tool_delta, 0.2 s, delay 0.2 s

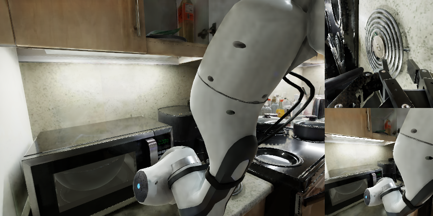R 145 407 555, 62 49 61, -35 87 -34, 36. Camera 455, -1 15 99, 100 5 0

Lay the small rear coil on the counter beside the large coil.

R505410504487495495464
